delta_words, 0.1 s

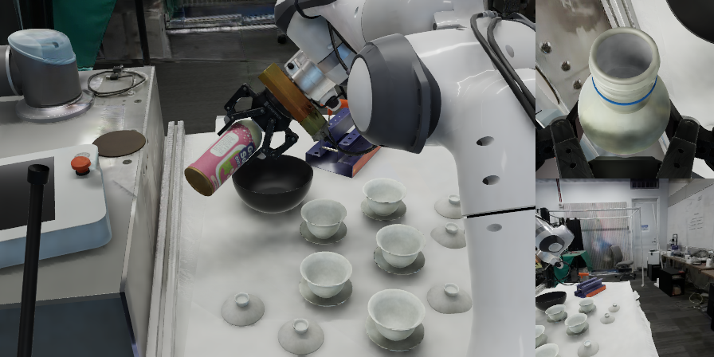R -80 545 937, -73 68 -11, 67 67 -32, 67. Camera 732, -2 55 83, 100 4 0

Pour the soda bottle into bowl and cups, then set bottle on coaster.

R right 6 down 21 away 16 tipnear 8 cw 1 tipleft 5 close 40
